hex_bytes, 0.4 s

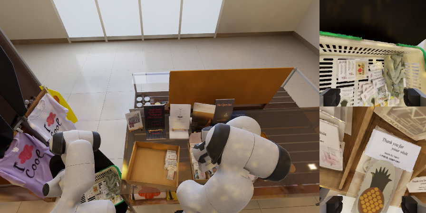R 325 1002 375, 23 84 -48, 90 1 44, 70. L -576 1273 356, 34 89 31, 80 -44 40, 76. Camera 1087, -1 75 66, 100 1 0

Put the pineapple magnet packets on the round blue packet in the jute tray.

86E8008CA80B7EF802000800800800800800800015
